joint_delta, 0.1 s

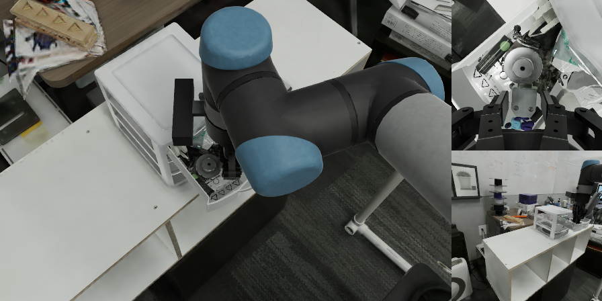R joints -202 -80 106 -116 -90 -71, 540 -69 148, 0 0 -100, 76 -65 0, 36. Camera 316 141 785, 34 -30 -89, -65 -76 1

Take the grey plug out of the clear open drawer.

R500502506493500501501
